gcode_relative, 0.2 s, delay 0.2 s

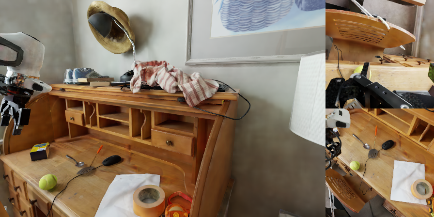R 333 115 281, -27 16 -95, -18 96 22, 89. Camera 246 -671 478, 77 61 -20, 63 -78 0

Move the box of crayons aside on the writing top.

G91 G1 X14.8 Y33.9 Z-19.8 A-1.0 B-6.5 C5.0 S89.0
